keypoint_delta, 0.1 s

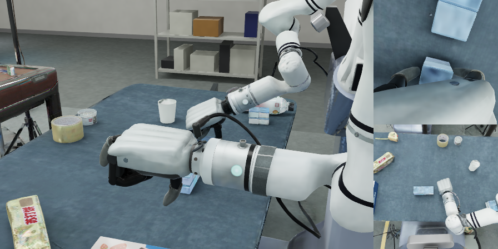R 41 452 969, 0 100 0, -100 0 3, 56, tips -1 90 131, -11 137 144, -16 84 81, -32 81 71, -50 77 73. L -76 295 525, -22 75 62, -86 -45 23, 98, tips 14 72 137, 26 159 141, 29 87 84, 40 81 67, 53 86 53. Camera 474, 0 36 93, 100 0 0

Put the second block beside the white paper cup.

R500485499507500500491500500 L500500500496498501504502499i500500500
